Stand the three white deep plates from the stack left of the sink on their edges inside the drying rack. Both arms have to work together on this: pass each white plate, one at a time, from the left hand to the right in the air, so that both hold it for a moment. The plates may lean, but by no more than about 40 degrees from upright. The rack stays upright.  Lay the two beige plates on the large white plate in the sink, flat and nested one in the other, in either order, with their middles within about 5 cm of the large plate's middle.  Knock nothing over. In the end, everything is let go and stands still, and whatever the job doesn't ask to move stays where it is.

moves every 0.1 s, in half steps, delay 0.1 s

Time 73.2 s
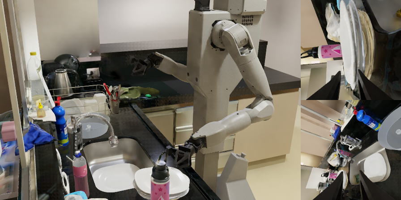C520 R473632729438525426480586546027e596670800 L529700573445515418509599512028e654664665 E500538

L548488539503512497500
L563488527503522497500
L578490481499538496500
L580490440496550494500
L576494419494556494500e589408386
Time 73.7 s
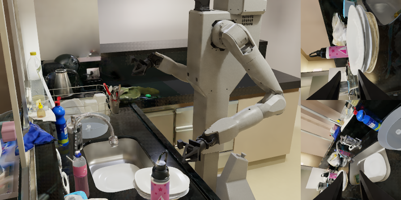C520 R473632729438525426480586546027e596670800 L542693572428513432510599508028e670654659 E500538

L571496416494558494500e568408379
L560506410496560492500e538416374
L552512403496562492500e509426366
L537516392496562494500e477438356
L527520385496562494500e445446346
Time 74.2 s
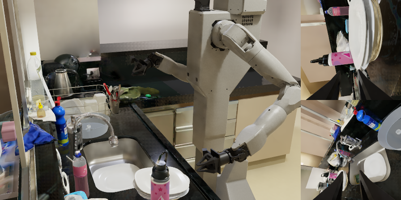C520 R473632729438525426480586546027e596670800 L554693553406511467512599498028e678640634 E500538

L515520381494560494500e418452343
L506518378495560496500e389456342
L488514400496548494500e388470372
L473508416497534495500e393482401
L464500442499520497500e420492436
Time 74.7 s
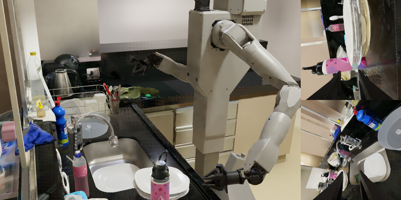C520 R473632729438525426480586546027e596670800 L554698538401511497512599490028e666635613 E500538

L459500470501510498500e442500465
L470502488
L486508504
L503516511
L507516511
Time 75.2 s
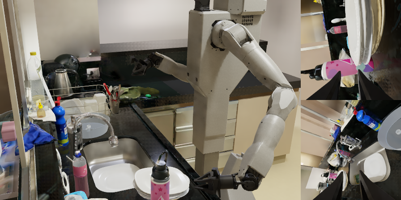C520 R473632729438525426480586546027e596670800 L546696531401510504510599487028e655634604 E500538

L507514511
L506514508
L506514508
L504510508
L503504503
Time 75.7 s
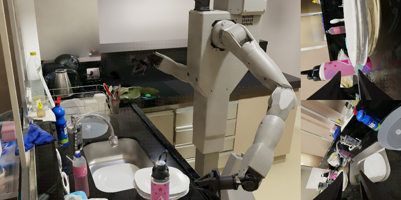C520 R473632729438525426480586546027e596670800 L546697532401511504511599488028e655635605 E500538

hold
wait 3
L496500501
L491500503499502497500
L478500503
L466494502
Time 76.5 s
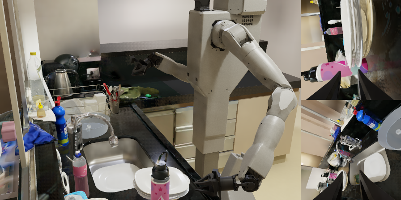C520 R473632729438525426480586546027e596670800 L547700533401513504513599489029e655635605 E500538

L458490499
L458490501
L460494502
L461494502
L471494499
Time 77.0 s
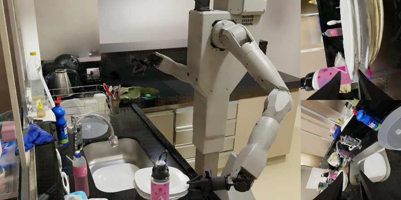C520 R473632729438525426480586546027e596670800 L537700534401513505513599489029e650637605 E500538

L477492499e489492490
L485492500e495490490
L491490501
L494488500
L494490500
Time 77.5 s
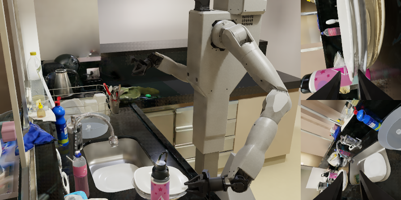C520 R473632728438525426480586546027e596670800 L536701533401514504513599489029e649638604 E500538

L494490500
L494488500
L494490500
L496492501
L496492499
L498494499
L498494499
L498494499
L500494500
L500494500
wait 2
L506494500
L513494500
L513492498
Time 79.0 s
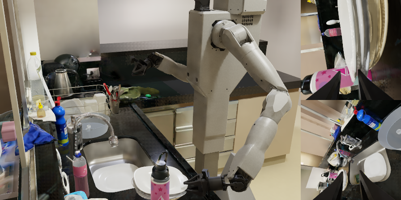C520 R473632728438525426480586546027e596670800 L535699534401513504512599488029e649637604 E500538

L516496497
L513500498
L511504497
L509504499
L507504498
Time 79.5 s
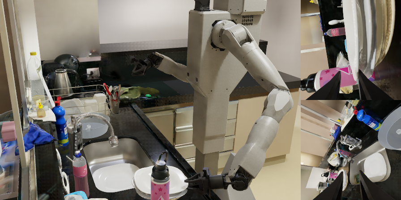C520 R473632728438525426480586546027e596670800 L536698534401512505512599488029e650636604 E500538

L507506498
L508504496
L507504498
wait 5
L494498500
L487498502
L481496500
L479494501
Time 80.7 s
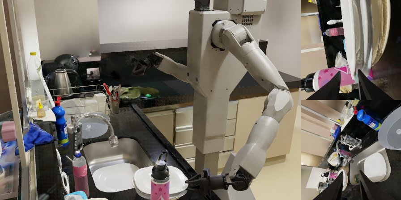C520 R473632728438525426480586546027e596670800 L536698533401513504513598488029e650637604 E500538

L480494502
L486498504
L491498503
L495498503
L496498501
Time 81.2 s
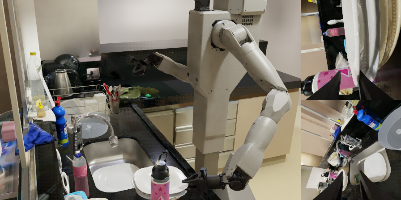C520 R473632728438525426480586546027e596670800 L534698533401513504512599488029e648637603 E500538

L496498501
L497496501
L497496501
hold
hold
L499496502
L499496502
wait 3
L500496500500500500471
R500496500 L500496500500500500471
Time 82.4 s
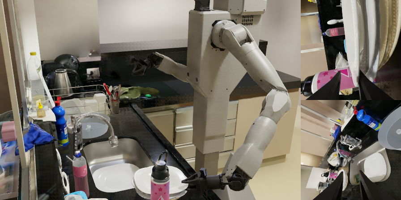C520 R473632728438525426480586546027e595669802 L533699533401514504513598488014e648637603 E500538

R501494498e483484560 L500494500501500503486
R501494498e478480573 L498492499
R500494500e477480570 L498482499
R499492502 L498470499
R503490497 L501444503
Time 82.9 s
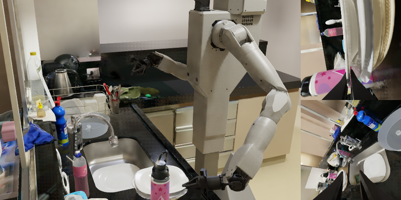C520 R472631729438526426479586547027e592668811 L534699534401515504514598489004e650636603 E500538

R502488494 L504420501
R502488494e486488529 L501400517500500506497e561438480
R501488496e484486535 L495396534502498507497e566434484
R501488498 L484404575504500506497e570448504
R498488499 L479412605508500507497e570466523
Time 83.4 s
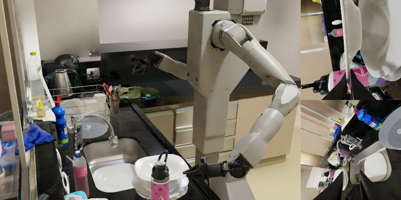C520 R473630728439526426480586547027e590666814 L534683539401515503514598489004e661629604 E500538

R499488497 L474422632511500510497e567484539
R499488497 L473430647513500511497e561500551
R499488497e493492515 L475442643513500511497
R499488497e493492517 L476450627510498509497
R501492498 L471444617509496511497
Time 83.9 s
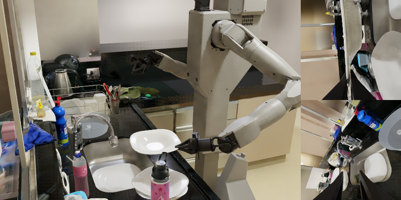C520 R472629728438526426480586547027e589666815 L527671569401511504511599497004e673628612 E500538

R501492498 L464440619511498512497e516534554
R501492498 L460446624513498513497e507542557
R501494498 L459448621512496514497
R501494498 L455452620511498512497
R500496500 L453450619508498513497
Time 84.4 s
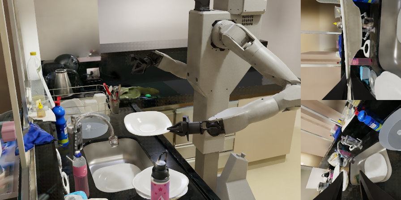C520 R472629728438526426480586547027e589666817 L518664603400506502506600507004e675637625 E500538

R500496500 L448448616508498515497
R500496500 L447450617510498514497
L447456617511498512497
R500496500 L446454615510496514497
L444452614512496514497
